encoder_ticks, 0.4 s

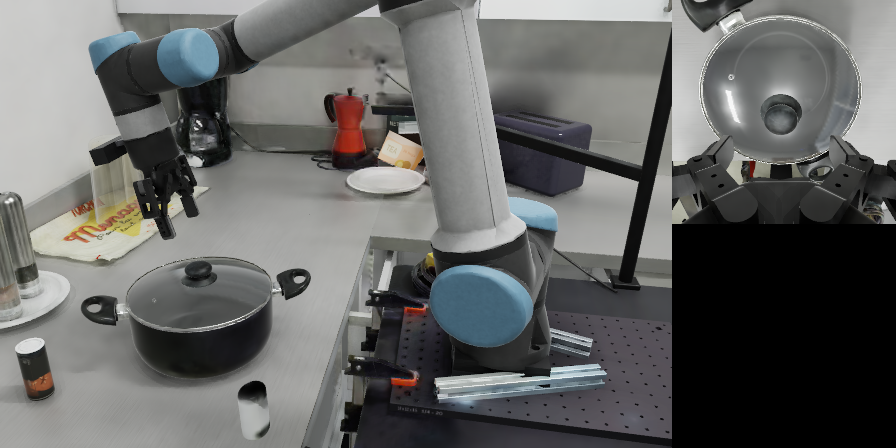R joints -195 -74 99 -100 -94 -15, 520 -22 229, -26 0 -96, 0 -100 0, 85. Camera 98 818 622, 18 -90 -40, -98 -19 0
-176,1204,3171,912,979,1881,85

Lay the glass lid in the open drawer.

-179,1217,3233,837,979,1878,75
